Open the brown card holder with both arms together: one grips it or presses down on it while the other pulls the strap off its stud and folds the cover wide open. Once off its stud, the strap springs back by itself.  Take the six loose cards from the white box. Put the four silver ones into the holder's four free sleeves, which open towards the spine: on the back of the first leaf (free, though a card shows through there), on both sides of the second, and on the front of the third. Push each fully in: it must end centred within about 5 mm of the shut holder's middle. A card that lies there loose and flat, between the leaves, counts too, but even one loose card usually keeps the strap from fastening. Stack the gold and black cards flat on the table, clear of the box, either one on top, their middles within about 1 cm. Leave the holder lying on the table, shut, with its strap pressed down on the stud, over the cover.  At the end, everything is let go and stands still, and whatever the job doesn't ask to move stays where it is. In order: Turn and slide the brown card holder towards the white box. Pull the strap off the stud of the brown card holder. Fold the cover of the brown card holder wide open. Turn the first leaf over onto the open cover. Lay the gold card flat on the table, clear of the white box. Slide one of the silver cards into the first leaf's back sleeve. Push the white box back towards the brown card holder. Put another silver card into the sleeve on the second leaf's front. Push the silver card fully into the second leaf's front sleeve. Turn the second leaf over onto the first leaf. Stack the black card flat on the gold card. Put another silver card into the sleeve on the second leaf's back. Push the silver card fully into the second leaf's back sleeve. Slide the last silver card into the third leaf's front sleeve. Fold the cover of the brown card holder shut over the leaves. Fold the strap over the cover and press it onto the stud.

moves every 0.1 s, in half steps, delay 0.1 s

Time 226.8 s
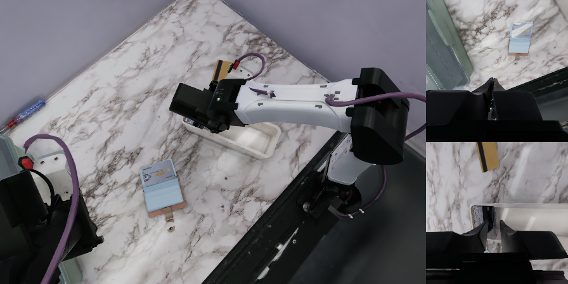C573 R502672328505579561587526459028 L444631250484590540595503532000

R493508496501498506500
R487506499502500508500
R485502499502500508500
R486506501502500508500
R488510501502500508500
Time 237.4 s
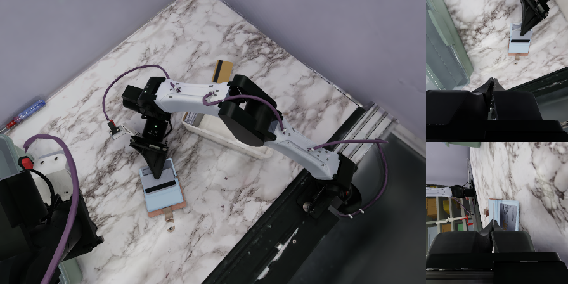C573 R459682282468539414487589545001 L444631250484590540595503532000

hold
R500504498
R500504498
R500504498
R500504498
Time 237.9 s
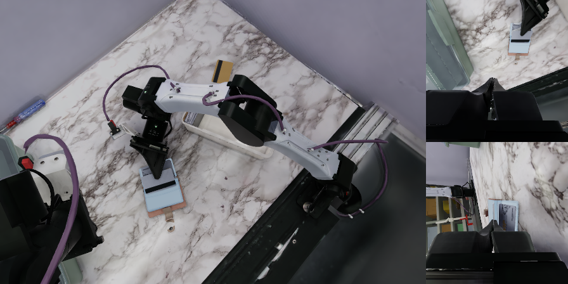C573 R459683282468539414487588545001 L444631250484590540595503532000

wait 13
R500504502
R500506500
R500504500
R500504500
R502504500
R502504500
R502504500
R502504500
R502504500
R502504500
R502504500
R502504500
R502504501
R502504501
hold
hold
hold
hold
hold
R501502498
R504502491
R506500482
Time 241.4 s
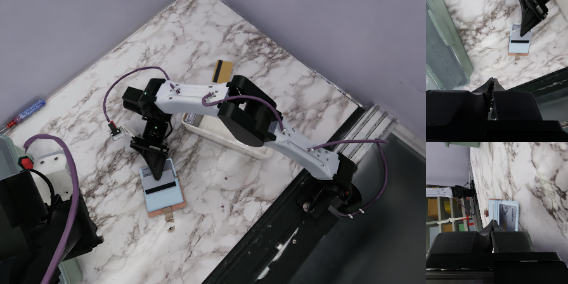C573 R459683281468538413489590543000 L444631250484590540595503532000

R506498476
R505496470508498506500
R502494465512498507500
R500494467512498507500
R497494472512498507500
